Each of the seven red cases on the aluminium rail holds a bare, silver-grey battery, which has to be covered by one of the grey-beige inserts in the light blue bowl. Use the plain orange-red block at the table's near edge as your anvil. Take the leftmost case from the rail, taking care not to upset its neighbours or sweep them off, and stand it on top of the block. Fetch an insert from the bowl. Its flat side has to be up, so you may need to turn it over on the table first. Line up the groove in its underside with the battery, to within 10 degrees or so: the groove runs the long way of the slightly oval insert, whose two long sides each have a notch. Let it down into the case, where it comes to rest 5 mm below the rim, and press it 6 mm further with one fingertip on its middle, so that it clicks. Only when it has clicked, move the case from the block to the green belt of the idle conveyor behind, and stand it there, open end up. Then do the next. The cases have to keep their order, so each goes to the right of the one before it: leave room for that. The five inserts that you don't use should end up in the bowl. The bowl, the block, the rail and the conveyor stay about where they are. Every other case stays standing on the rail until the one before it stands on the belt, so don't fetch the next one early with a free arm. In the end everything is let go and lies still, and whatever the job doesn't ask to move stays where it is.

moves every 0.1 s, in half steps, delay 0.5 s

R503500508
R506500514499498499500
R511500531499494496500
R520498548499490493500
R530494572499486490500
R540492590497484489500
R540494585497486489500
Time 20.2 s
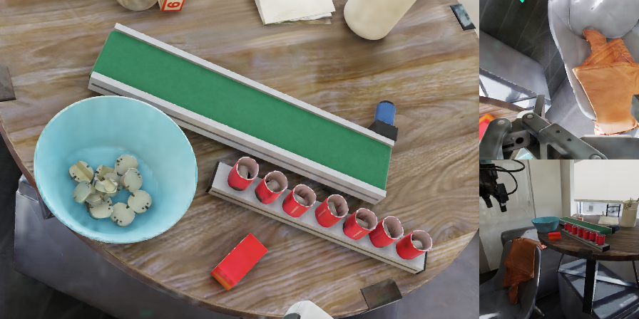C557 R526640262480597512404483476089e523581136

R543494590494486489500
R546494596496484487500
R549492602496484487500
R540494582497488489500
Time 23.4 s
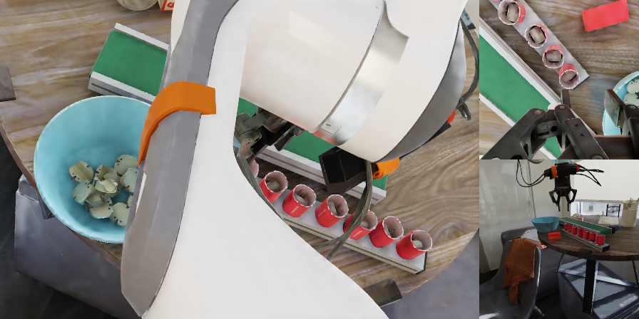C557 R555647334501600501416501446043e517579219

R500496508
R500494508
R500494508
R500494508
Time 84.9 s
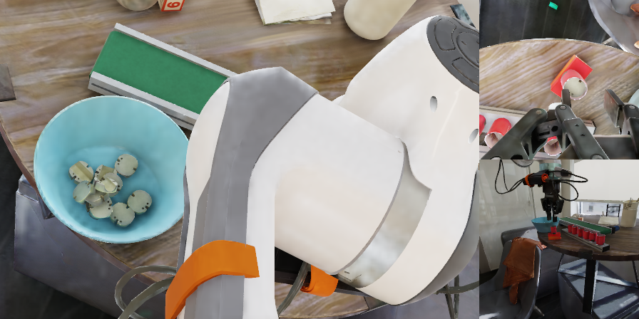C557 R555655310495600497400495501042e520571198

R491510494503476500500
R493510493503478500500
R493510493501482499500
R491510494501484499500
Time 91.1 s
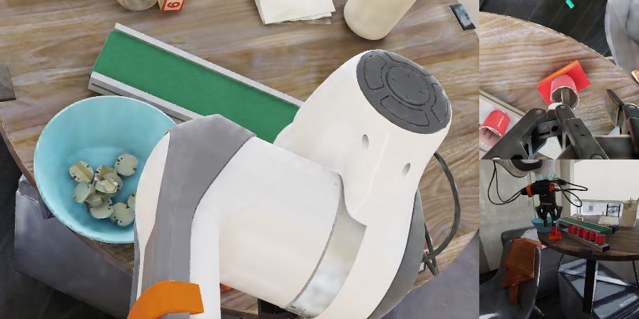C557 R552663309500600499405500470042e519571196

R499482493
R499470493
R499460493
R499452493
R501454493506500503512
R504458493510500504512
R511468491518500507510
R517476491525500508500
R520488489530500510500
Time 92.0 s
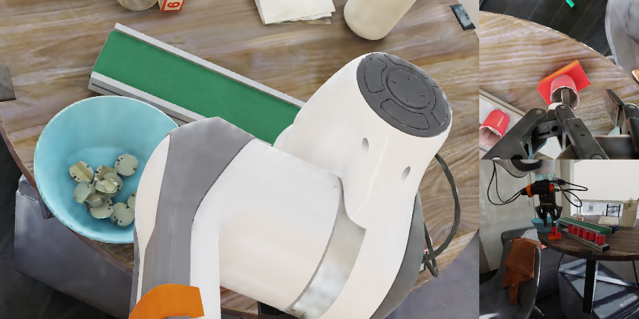C557 R552662309500600500405500470042e519570195

R517492486528500511500
R511496486526498511500
R507496487523498508500
R501502490514498506500
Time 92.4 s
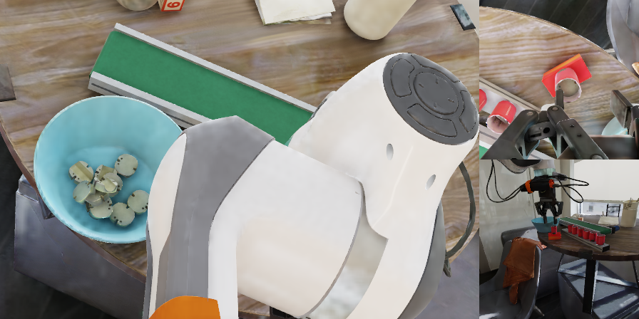C557 R554658311498600507405500470054e520570192

R497510494510498504500
R492512497506498503500
R492514500
R493510501
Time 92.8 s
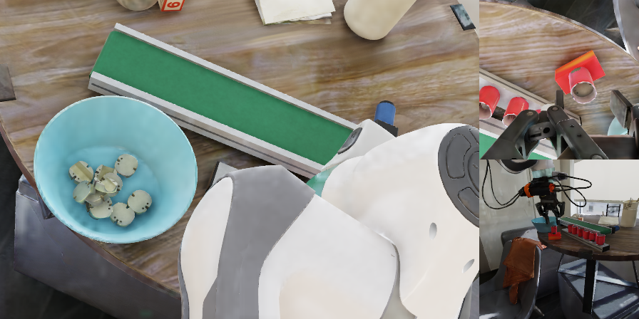C557 R558659310494598520404500471054e521569187

R493510504
R494510506
R494510506
R496510507
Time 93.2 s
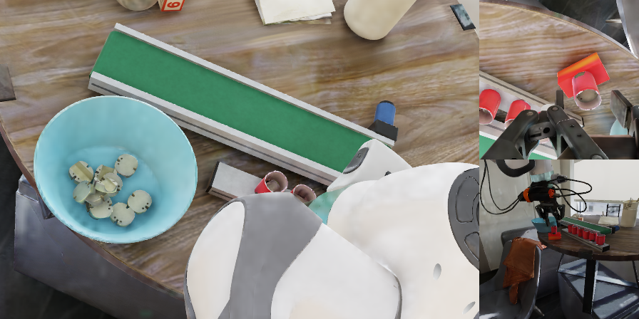C557 R559662310492597523404500471054e522569185

R494504506
R496500504
R496496504
R496494504
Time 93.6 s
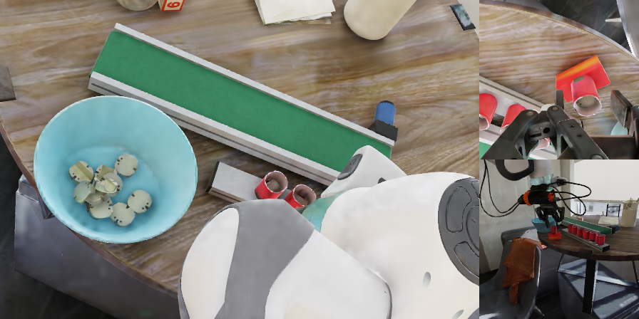C557 R558664310492597524404499471054e522569186

R496494504
R496494504
R496494504
R496496504
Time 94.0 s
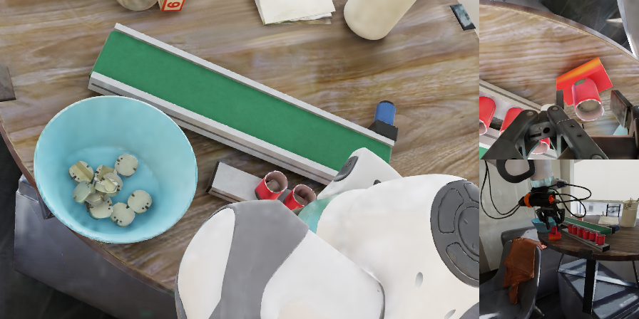C557 R558665310492597524404499471054e522569187

R497496503
R499496501
R500496500
R500494500
R500496500
hold
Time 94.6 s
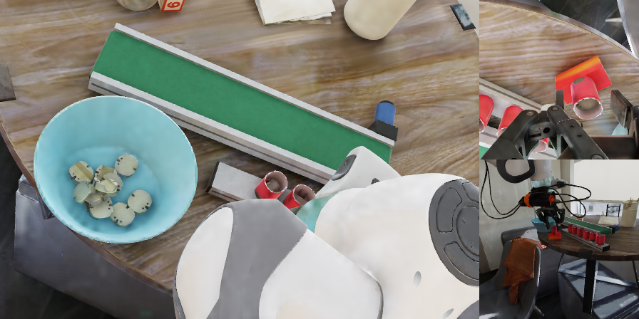C557 R558665311492597524405499470054e522569187

hold
hold
hold
R500498497500500500460
R500498497500500500460
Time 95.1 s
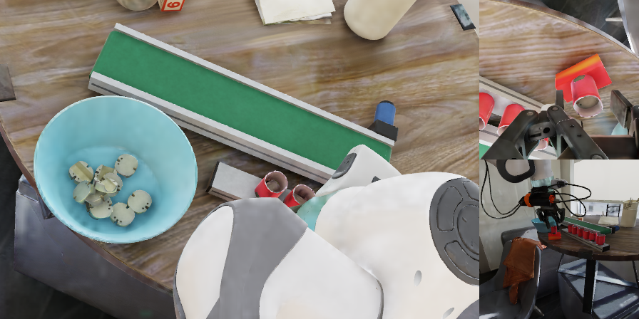C557 R558665311492597524405500470054e522569187

R500500497500500500460
R500500497500500500460
R500502497500500500469
R500502497500500500472
R500502497500500500472
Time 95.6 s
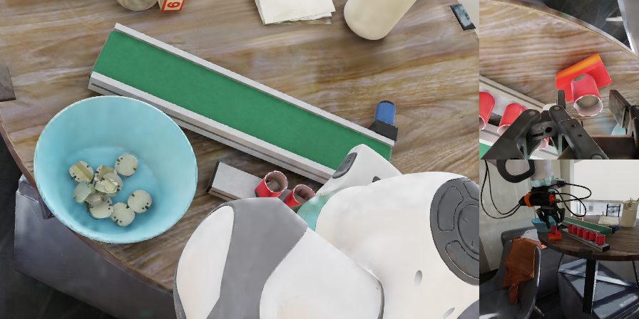C557 R558664311492597525405500470041e522569187

R500502497500500500472
hold
hold
hold
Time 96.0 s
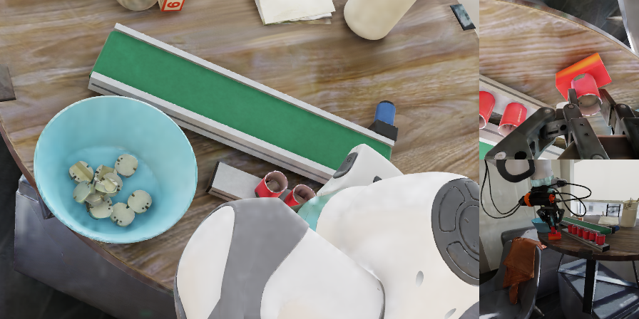C557 R558664311492597525405500470029e522569186

hold
R500494497
R499486499
R499470501
R496456504
R486444523
R478436543
R466442565
R459452581494502497490
R459468586494504497490
R459482598493504499490
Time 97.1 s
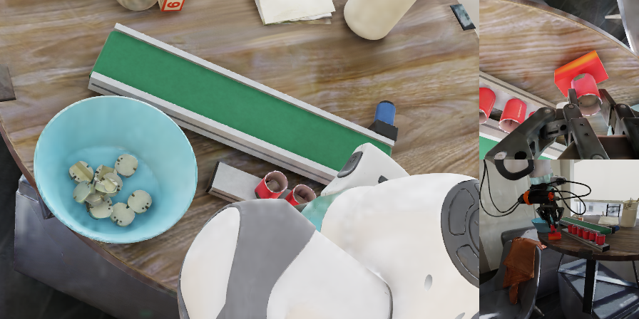C557 R557660311491596526405499469029e522569185

R458490602493506499490
R458494608493506499490
R455498611494506497490
R454500612496506499490
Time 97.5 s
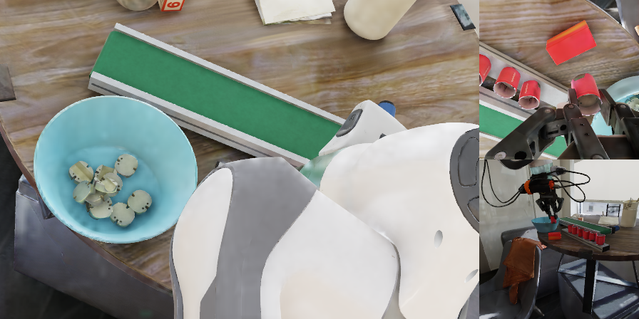C557 R551651318491596527405500467029e521570188

R452502611494506500490
R454506609494504500490
R455510611494504500490
R458512605496504499490
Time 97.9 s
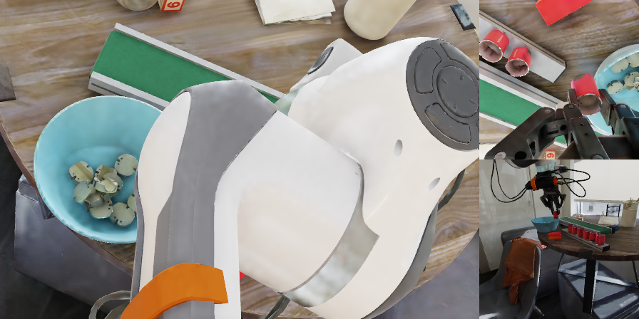C557 R544649330491596526405500468029e518571198

R457518603496506499490
R455522602496506499490
R466520582496506501490
R471522575496504501490
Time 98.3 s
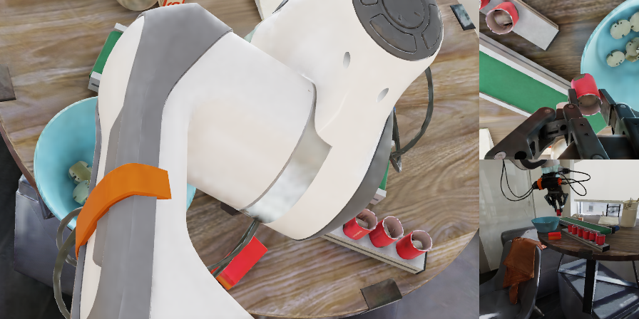C557 R537649343491596526405500467029e515574209

R475522568496504501490
R479518555496506501490
R480522551496506501490
R483524545496506501490
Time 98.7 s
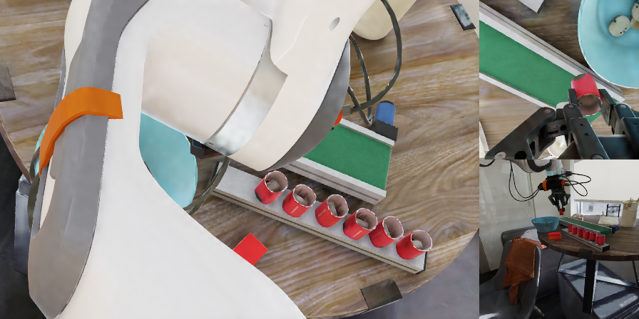C557 R531651355492596526405500468029e513579219

R486524540
R489526534
R492528528
R493526524
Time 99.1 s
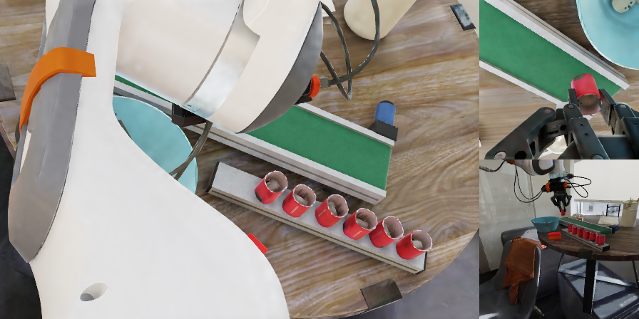C557 R528653361492596525405501468029e511583225

R494526520
R496526518
R496526518
R496524518
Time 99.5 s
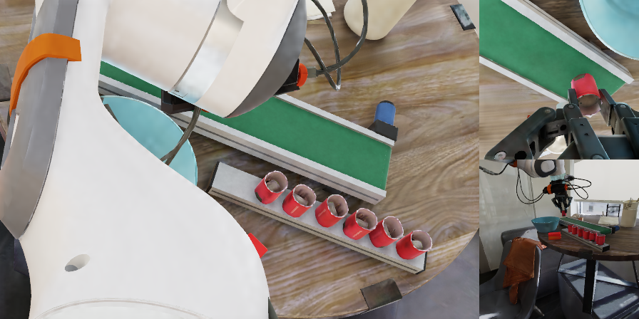C557 R526655364492597525405501468029e511585228

R496520518
R497518520
R497514520
R499514518
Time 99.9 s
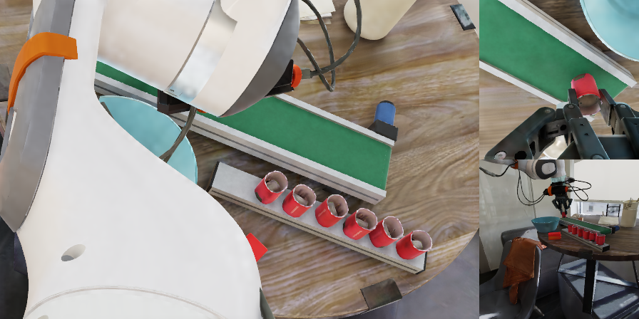C557 R526658364492597524405500468029e510586230

R497512520
R497512520
R499510518
R500508514
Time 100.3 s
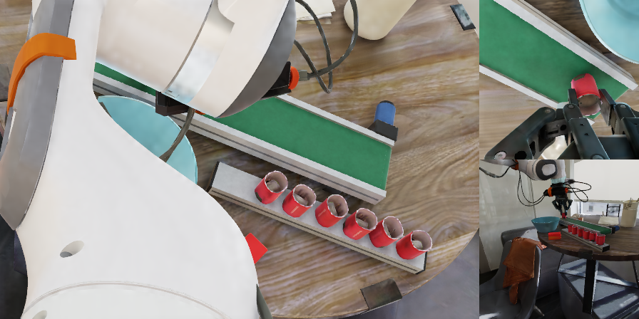C557 R526659364492597523405500468029e510587230

R500504508
R500500506
hold
hold
R500498497
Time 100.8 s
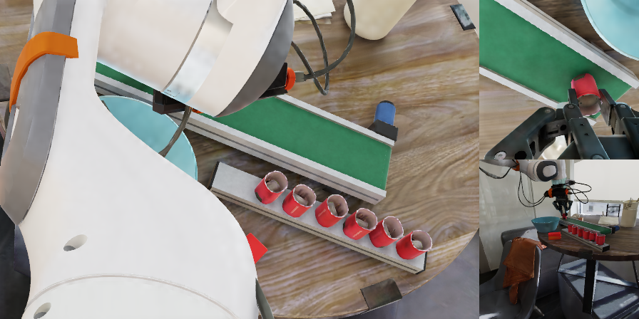C557 R526660366492597524405499470029e511588231

R499500496
R499500496
R499500496
R499500496
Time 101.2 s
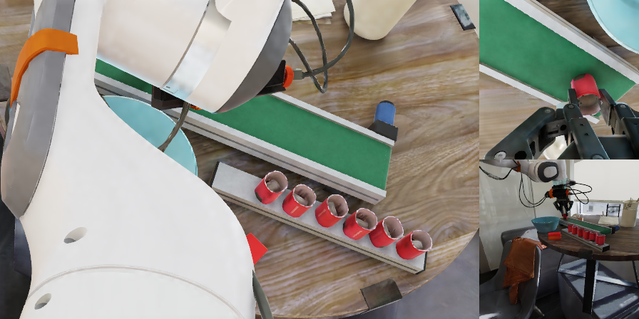C557 R526660367492597524405499470029e511589232

R499500496
R499500496
R499500496
R499500496
R499500496
R500500494
R500500494
R500500494
R500504494
R500506494
R500506494500498500518
R500504497500498500518
R500504497500498500518
R500504497500498500511
R500504497
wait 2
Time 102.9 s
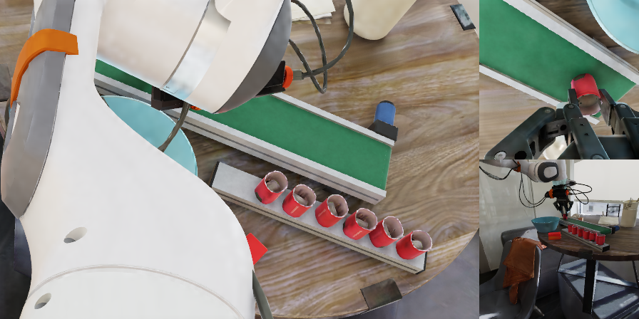C557 R526661367492597524405499470035e511589232

hold
hold
hold
hold
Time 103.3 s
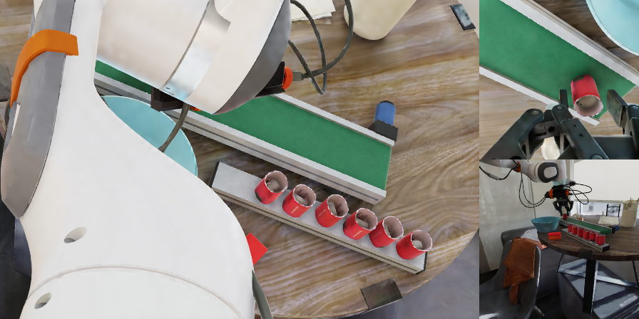C557 R525661367492597523405499470047e511589232

hold
R501490499
R501484496
R503468492
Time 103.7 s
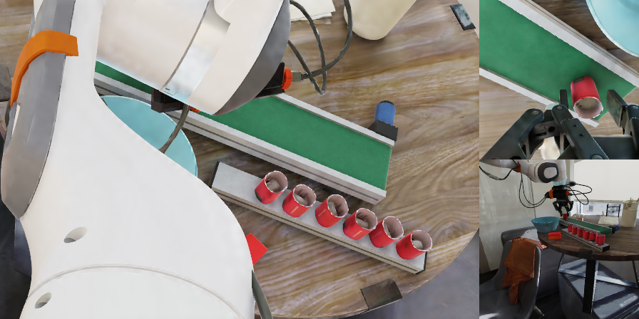C557 R525661367492597523405499469047e511589232

R503456489
R508452483
R513450479
R530456467491494494508
R544462459489488492508
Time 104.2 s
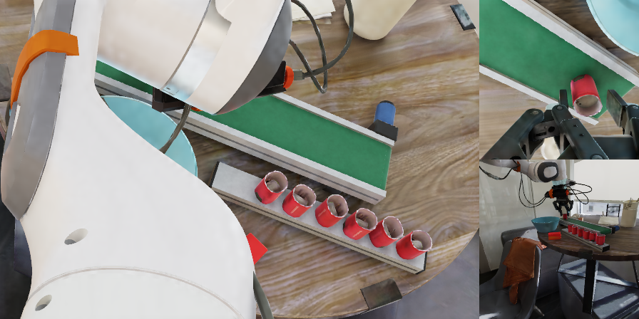C557 R525660367492597524405499469047e511588231

R565470449484482487506
R580476444484480485500
R576482449484482485500
R580488447484484485500
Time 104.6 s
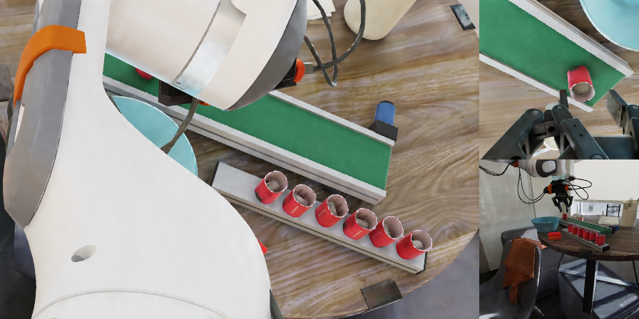C557 R526653364490596525405498468048e512586229

R580494444483482486500
R580496444483482486500
R585500440483482486500
R587502437483482486500
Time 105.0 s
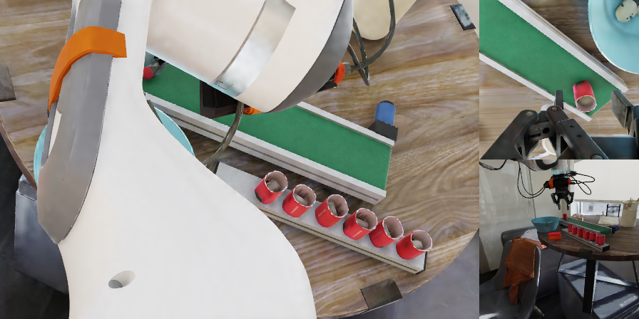C557 R534649357491598519409499460055e514584226

R576504446484486487500
R575508444486486489500
R572514444486486489500
R556512454487488490500
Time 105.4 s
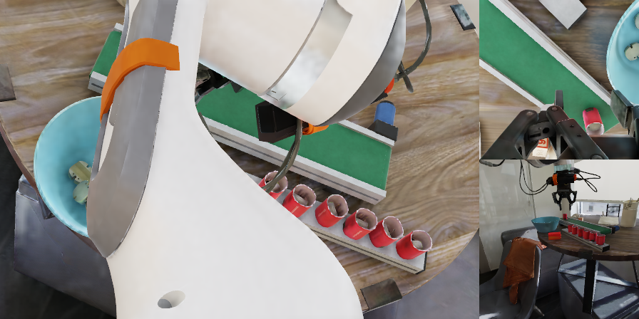C557 R544649349493599512413500451055e517583225

R552514456489490492500
R546514459490492490500
R539510466491494492500
R537512469491496492500
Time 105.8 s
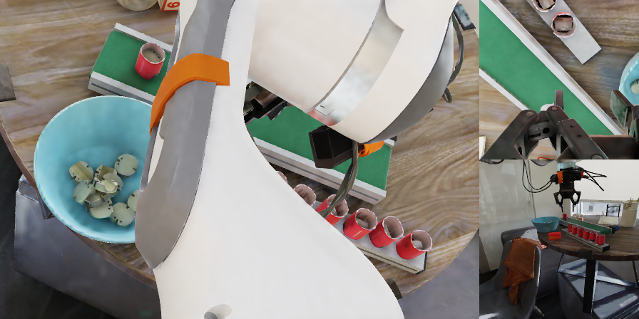C557 R555650342495600506417499444055e519582224

R534512472493498493500
R531510474494498492500
R530512479496500493500
R525512483496500493500
